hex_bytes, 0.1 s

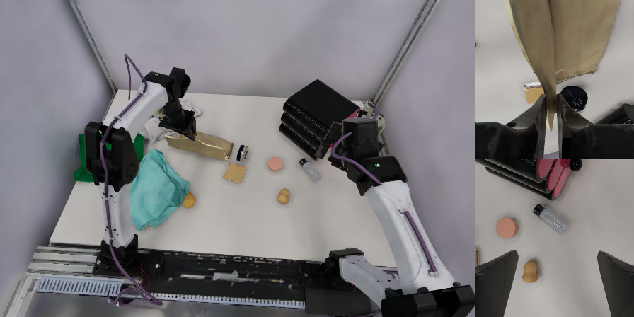R 284 650 441, 21 63 74, 90 17 -40, 84. L -157 751 592, 3 99 13, 35 -13 93, 9. Camera 890, 0 83 55, 100 0 0

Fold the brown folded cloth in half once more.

80080080080080080000080187A81D7F57FF807FFF
